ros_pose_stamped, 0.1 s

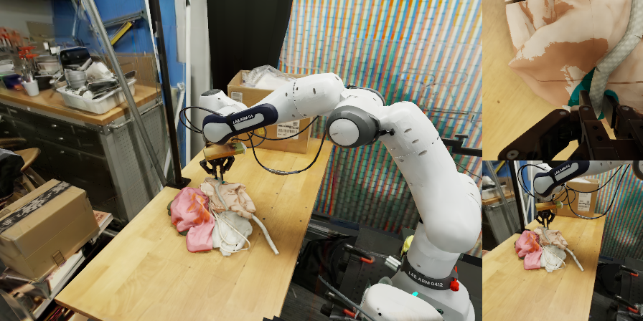R 728 -6 83, -1 -1 -100, 65 76 -1, 13. Camera 125 773 784, 46 -71 -54, -84 -54 0
pose: {position: {x: 0.7283, y: -0.0064, z: 0.0830}, orientation: {x: -0.347, y: -0.938, z: 0.007, w: 0.003}}
gripper: {position: 0.0133}

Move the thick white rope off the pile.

pose: {position: {x: 0.7286, y: -0.0064, z: 0.0828}, orientation: {x: -0.347, y: -0.938, z: 0.007, w: 0.003}}
gripper: {position: 0.0004}
